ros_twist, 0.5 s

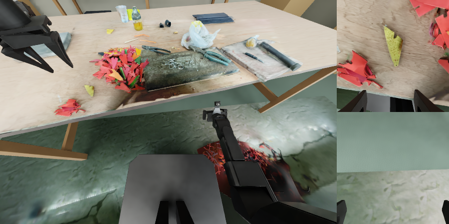R 562 -283 -289, 83 -10 -54, -1 -99 17, 99. L 466 330 118, 0 0 -100, 47 -88 0, 47. Base. Camera 219 23 280, 50 0 -86, 0 -100 0

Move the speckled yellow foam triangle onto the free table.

right_twist: {linear: {x: 0.000, y: 0.000, z: 0.000}, angular: {x: 0.00, y: 0.00, z: 0.00}}
right_gripper: {position: 0.100}
left_twist: {linear: {x: 0.000, y: 0.000, z: 0.000}, angular: {x: 0.00, y: 0.00, z: 0.00}}
left_gripper: {position: 0.047}
cmd_vel: {linear: {x: 0.026, y: -0.009}, angular: {z: -0.009}}
